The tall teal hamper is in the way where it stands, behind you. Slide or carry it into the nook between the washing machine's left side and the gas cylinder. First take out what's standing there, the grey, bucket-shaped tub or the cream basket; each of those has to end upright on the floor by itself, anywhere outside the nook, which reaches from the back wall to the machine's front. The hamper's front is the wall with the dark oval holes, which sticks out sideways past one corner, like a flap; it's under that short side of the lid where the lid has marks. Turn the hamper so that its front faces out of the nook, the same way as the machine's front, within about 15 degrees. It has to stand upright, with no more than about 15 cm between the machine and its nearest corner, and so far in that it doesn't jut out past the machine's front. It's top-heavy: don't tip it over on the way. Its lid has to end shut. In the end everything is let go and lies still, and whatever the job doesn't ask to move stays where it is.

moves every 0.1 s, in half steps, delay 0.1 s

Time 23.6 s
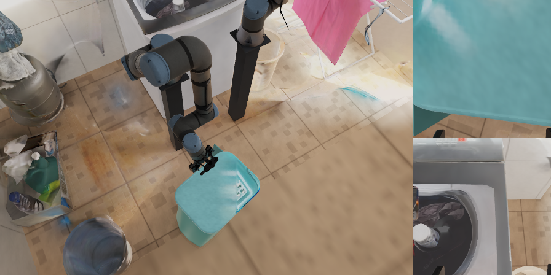C563 R535739659478589541586498550087 L509888405515599508432516428087

L582606671476504531500
L563588661472502525500
L546570643470502520500
L532552624470502514500
L523538601472502510500
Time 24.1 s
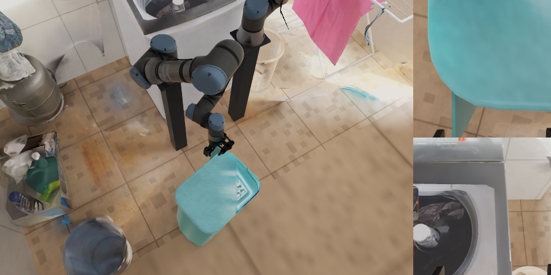C563 R535739659478589541586498550087 L522904430499600497430497429087

L515526578476502505500
L509516556483502504500
L505510535488500502500
L502506520493500501500
L501504509
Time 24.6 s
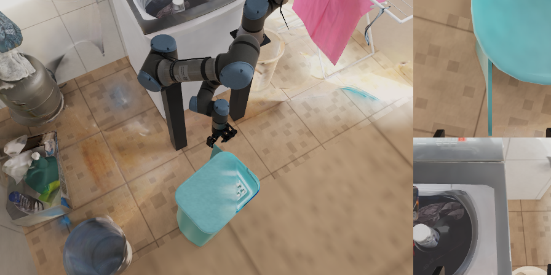C563 R535739659478589541586498550087 L525908441496599485430487430087

L498502504
hold
hold
hold
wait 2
L498512499500500500485
